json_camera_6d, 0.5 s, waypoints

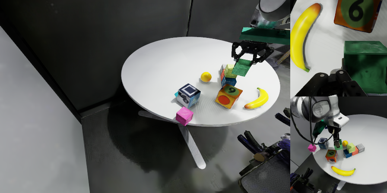R 436 -139 577, 8 70 71, -83 -34 44, 48. Camera 524, -8 -70 -71
{"arm": {"position": [0.436, -0.139, 0.577], "rotation": [-0.549, 0.626, -0.553, -0.832, -0.344, 0.436], "gripper": 0.048}}

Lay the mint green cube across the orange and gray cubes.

{"arm": {"position": [0.472, -0.262, 0.632], "rotation": [-0.298, 0.701, -0.648, -0.950, -0.153, 0.271], "gripper": 0.008}}
